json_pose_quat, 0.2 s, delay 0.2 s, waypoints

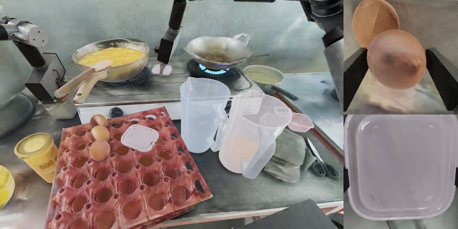R 779 -197 137, 22 17 -96, 85 -52 10, 73. L 786 227 60, 27 1 -96, -94 22 -26, 43. Base. Head -18 42. Camera 138 -25 462, 71 -23 -67, -30 -95 1
{"right": {"position": [0.779, -0.197, 0.137], "rotation": [0.021, -0.861, -0.489, -0.137], "gripper": 0.073}, "left": {"position": [0.786, 0.227, 0.060], "rotation": [0.109, -0.618, 0.774, -0.081], "gripper": 0.043}, "base": [0.000, 0.000, 0.000], "head": [-0.314, 0.732]}

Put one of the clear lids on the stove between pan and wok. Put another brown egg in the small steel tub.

{"right": {"gripper": 0.082}, "left": {"gripper": 0.050}, "base": [0.000, 0.000, 0.001], "head": [-0.311, 0.731]}
